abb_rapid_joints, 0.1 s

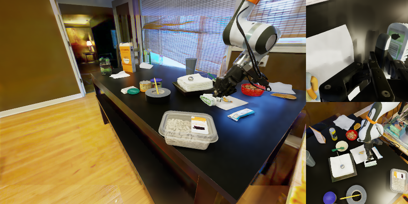R joints -39 23 16 -143 73 150 -66, 422 -89 55, 30 49 -82, 38 72 57, 18. Camera 167 504 330, 71 -54 -45, -62 -78 -5
MoveAbsJ [-39.1,23.2,15.5,-143.0,73.2,149.9,-65.8], vmax, fine, tool0;
g_MoveTo 18.0;

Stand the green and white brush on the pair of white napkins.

MoveAbsJ [-39.1,18.3,15.4,-146.3,71.1,148.0,-62.4], vmax, fine, tool0;
g_MoveTo 0.3;
